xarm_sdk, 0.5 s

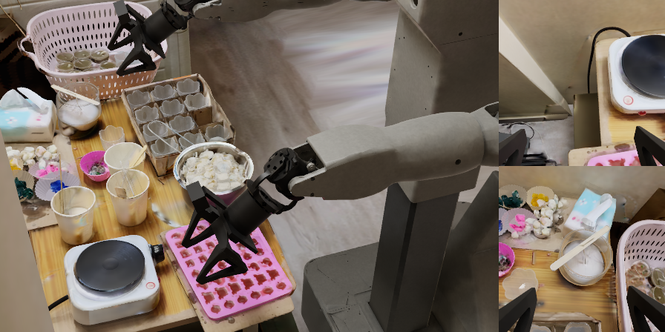R 608 -296 181, 81 -9 -58, 1 -99 16, 74. L 599 278 166, 78 7 -62, -2 -99 -14, 89. Base. Head -9 58. Camera 793 1135 1173, -23 -70 -68, -95 32 0
right.set_servo_cartesian([607.9, -296.5, 181.2, 164.2, -52.8, 13.3])
right.set_gripper_position(700)
left.set_servo_cartesian([598.7, 278.0, 165.7, -167.3, -50.7, -11.2])
left.set_gripper_position(843)
base.move(0.0, 0.0, 0.0)
head.move(-8.6, 57.7)

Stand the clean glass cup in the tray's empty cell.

right.set_servo_cartesian([614.3, -277.2, 168.6, 161.1, -44.3, 28.2])
right.set_gripper_position(214)
base.move(0.0, -0.1, 0.0)
